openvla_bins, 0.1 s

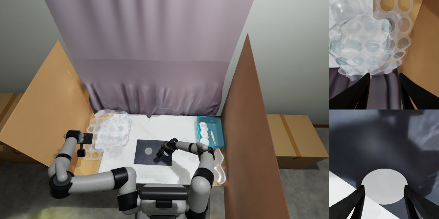R 26 344 1423, -2 58 82, -69 -60 41, 53. L -506 198 1155, -10 24 97, -99 -4 -10, 40. Camera 1387, 2 -56 -83

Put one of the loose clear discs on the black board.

128 129 130 128 128 128 120 128 128 128 128 128 128 114
